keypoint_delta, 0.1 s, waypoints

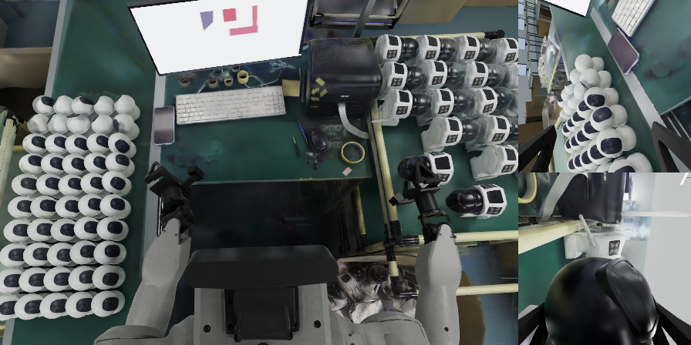R 511 1030 320, -15 15 98, 0 -99 15, 84. L -269 970 291, -35 52 78, 48 81 -32, 88. Camera 1165, 1 96 29, 100 -1 0

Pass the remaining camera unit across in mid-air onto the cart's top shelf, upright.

R508523500501462506499543494 L436490530489535436449555443
